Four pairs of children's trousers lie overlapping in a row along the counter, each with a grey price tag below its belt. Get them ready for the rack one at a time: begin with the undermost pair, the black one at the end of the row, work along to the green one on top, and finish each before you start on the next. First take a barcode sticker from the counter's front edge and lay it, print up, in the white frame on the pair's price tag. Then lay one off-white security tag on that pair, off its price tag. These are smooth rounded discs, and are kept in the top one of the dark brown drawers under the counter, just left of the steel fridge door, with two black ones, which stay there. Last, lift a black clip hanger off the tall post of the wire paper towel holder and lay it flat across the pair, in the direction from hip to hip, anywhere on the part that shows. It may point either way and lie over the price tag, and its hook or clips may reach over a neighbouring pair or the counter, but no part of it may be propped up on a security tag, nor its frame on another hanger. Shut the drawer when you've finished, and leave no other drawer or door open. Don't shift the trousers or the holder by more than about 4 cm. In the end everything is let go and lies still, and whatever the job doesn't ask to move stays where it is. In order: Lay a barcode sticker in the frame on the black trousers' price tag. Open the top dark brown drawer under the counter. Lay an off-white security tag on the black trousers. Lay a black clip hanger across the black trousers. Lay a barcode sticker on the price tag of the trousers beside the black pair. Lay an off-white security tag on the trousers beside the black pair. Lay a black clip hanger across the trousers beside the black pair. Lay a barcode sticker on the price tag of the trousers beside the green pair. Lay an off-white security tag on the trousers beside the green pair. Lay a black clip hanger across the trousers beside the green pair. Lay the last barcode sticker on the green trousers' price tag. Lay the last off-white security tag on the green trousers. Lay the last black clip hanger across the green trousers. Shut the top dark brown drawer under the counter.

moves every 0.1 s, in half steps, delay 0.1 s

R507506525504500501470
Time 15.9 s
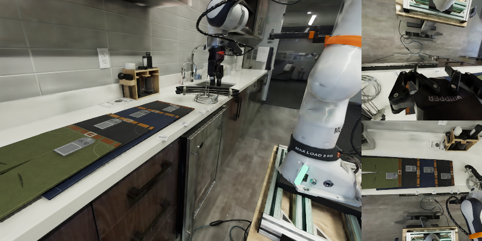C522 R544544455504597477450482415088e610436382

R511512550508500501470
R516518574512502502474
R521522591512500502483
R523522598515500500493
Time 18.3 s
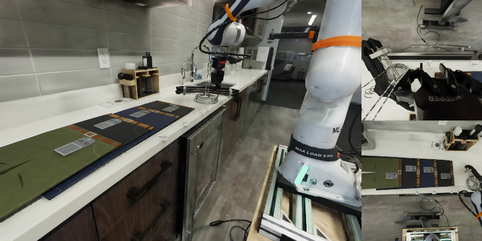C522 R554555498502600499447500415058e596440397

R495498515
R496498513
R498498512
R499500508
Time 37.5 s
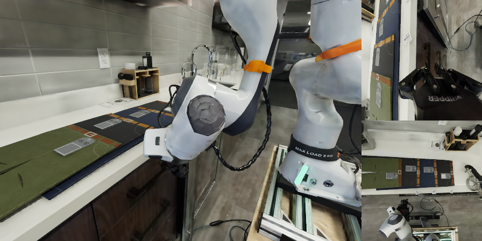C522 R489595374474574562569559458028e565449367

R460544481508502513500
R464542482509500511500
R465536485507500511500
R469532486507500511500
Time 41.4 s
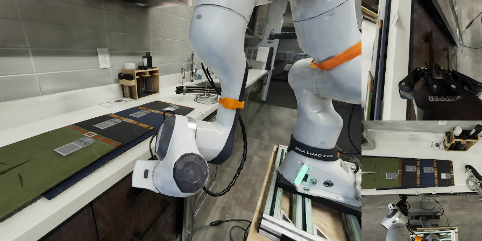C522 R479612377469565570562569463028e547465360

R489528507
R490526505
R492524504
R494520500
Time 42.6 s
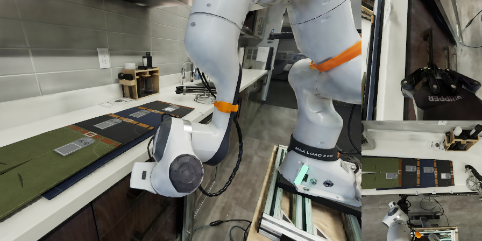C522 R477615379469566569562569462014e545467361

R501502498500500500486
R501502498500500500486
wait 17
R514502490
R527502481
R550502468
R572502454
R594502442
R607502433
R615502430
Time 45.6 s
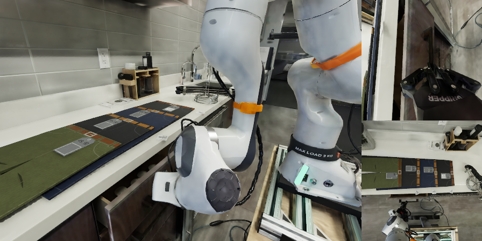C522 R493615369468565569561570463014e549464356

R610502430
R610502432
R610500432
R608500432
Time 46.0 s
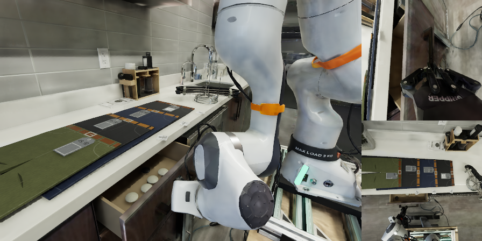C522 R504615362468565569561570463014e552462353

R607500433
R602500436
R592500441
R582500448
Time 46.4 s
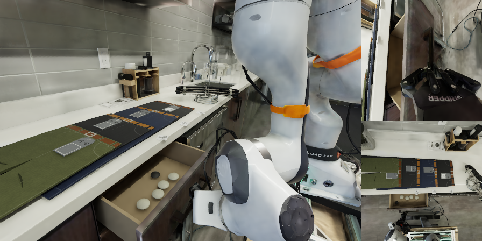C522 R516615356468565569561570463014e555461349

R561500459
R553500465
R548500467
R548500469
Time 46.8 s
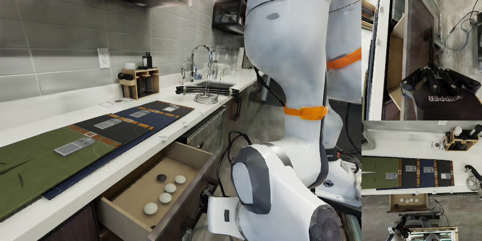C522 R522615352468565569561570463014e556461347

R548500469
R548500467
R548500467
R548500467
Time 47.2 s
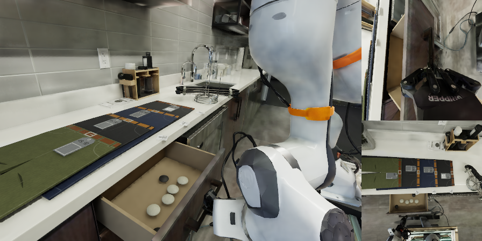C522 R524615350468565569561570463014e557461346

R545500470
R538500474
R533500477
R529500480
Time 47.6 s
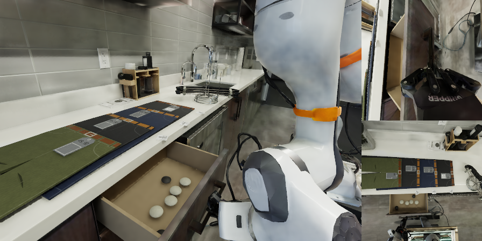C522 R527615349468565569561570463014e557461345

R528500479
R528500479
R528500479
R528500479
R528500479
R528500479
R528500479
R528500479
R528500479
R528500479
R516500488497500495514
R503498497497500495514
R503498497497500495514
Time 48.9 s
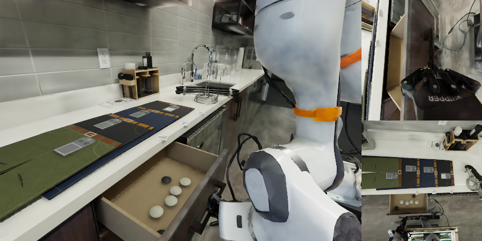C522 R527616349468565569561569463018e557461345

R501494504501500498506
R510474488
R520454469
R523420455499500491500
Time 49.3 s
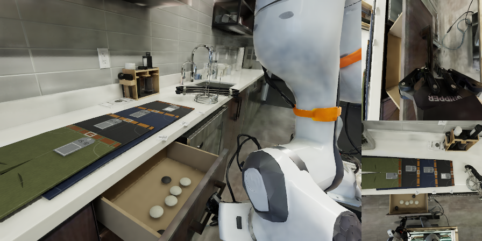C522 R527616347468567567562568461028e558460345

R520386450495500484500
R503362470488498471500
R489350496483498461500
R481364534479502462532
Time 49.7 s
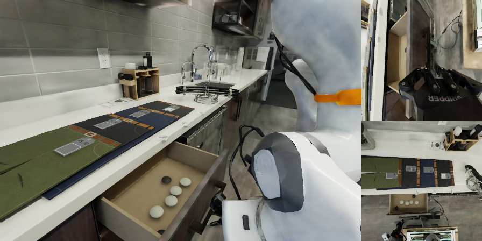C522 R527605337475572564567561457028e566453349

R484382556476506463532
R500416559481518479529
R513444550485532493520
R522464543489540503511
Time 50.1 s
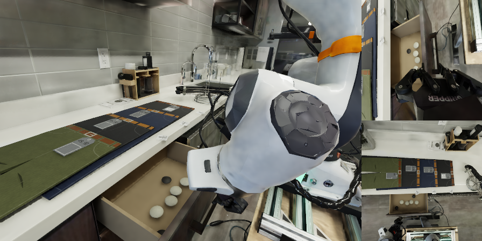C522 R520590342490582557571546446053e578443360

R524476537489546507500
R521482538491550510500
R519482540490552512500
R518484542489554513500
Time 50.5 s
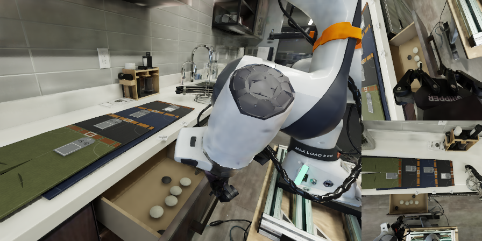C522 R520587347498584554555546430060e581441364

R518484543489554513500
R518484543489554513500
R520484542489554513500
R521484540489554513500
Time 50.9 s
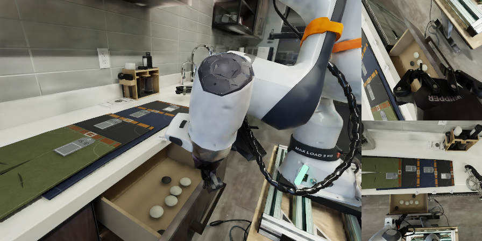C522 R518586353505587549531545416060e582441366

R521484540489554513500
R521484538489554513500
R519486538489556513500
R520486536489556513500
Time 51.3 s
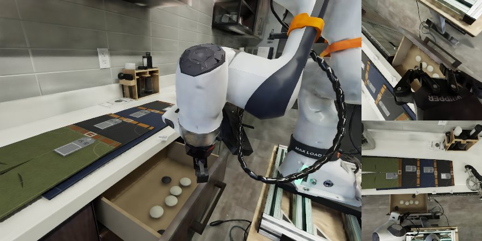C522 R516585359510590542503542409060e584440369

R520486536489554513500
R521486534489554513500
R521486534489554513500
R521486534489554513500
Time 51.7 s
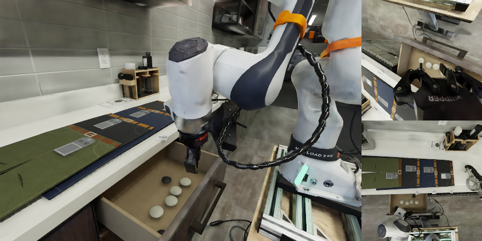C522 R515584365514593535476537410060e586439371

R521486532489554513500
R521486532488554513500
R520486529488554513500
R520486529488554513500
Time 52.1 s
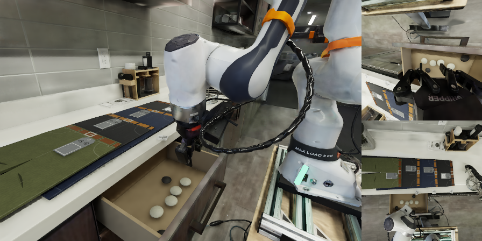C522 R513583371515595527450530419060e588439373

R520486529488554513500
R521488528488554513500
R519488527489554513500
R519490525489554513500
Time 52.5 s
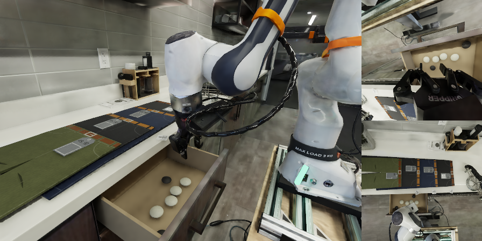C522 R512582377513597518428522434060e590438375

R519490521487554515500
R519494519487554515500
R520496517487554515500
R520498515488554513500
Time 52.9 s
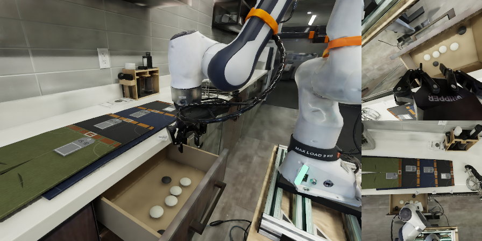C522 R510582383509599510411513455060e592438376

R521500513488554513500
R520504510488554513500
R520506509488554513500
R519530512491538510500
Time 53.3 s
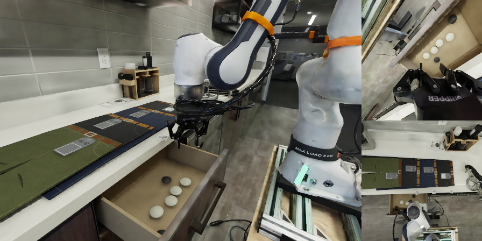C522 R509583387503600504402504480060e593438378

R517550518492524506500
R519576512494512500500
R518594504494506498500
R516604495495504496500
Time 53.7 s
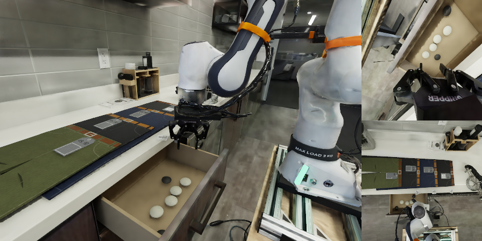C522 R509589390498600502400498492060e588439379

R515608492497502495500
R515580492
R508572496
R499562497
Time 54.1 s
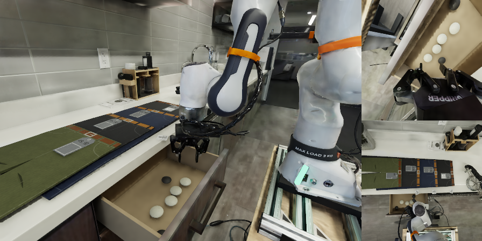C522 R511602390499600500400499494060e575443382

R496558499
R499544497
R499540497
R499534497
